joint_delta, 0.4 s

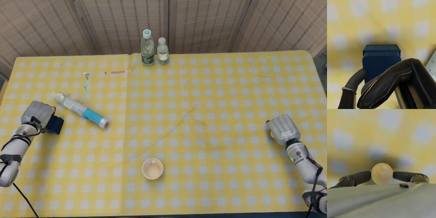R joints 37 -87 -11 -43 -71 50 -13, 464 -458 27, 7 -15 -99, 93 37 1, 35, tips -14 99 119, -25 128 135, -30 87 92, -42 91 72, -59 88 68. L joints -38 -90 -18 -36 94 26 3, 509 455 52, 0 1 -100, 99 -17 0, 45, tips 6 90 123, 25 127 139, 32 81 94, 39 80 74, 53 87 60. Camera 204 -10 872, 40 1 -92, -1 -100 -1

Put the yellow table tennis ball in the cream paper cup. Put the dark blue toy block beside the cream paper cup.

R520598518332539507411465 L540581415328366451712455
